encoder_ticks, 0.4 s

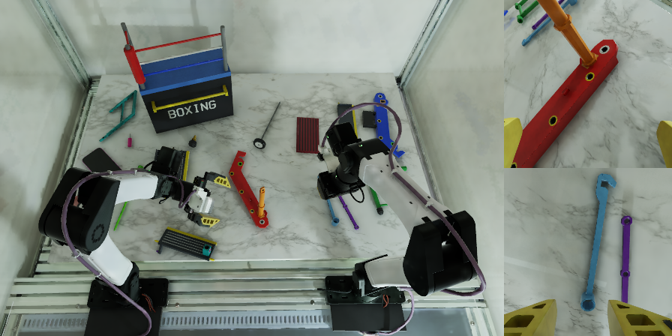R joints 18 78 57 -60 0 -1, 241 -235 108, 15 4 -99, 29 -96 0, 33. L joints -18 95 38 -10 60 93, 226 71 68, -10 -89 -45, -84 32 -44, 92. Camera -170 -5 946, 50 -1 -87, -1 -100 1
2249,2930,2692,1369,2048,2040,33,1845,3131,2482,1936,2732,3111,92

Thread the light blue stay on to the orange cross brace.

2235,2928,2661,1421,2073,2114,32,1845,3131,2482,1936,2732,3111,92
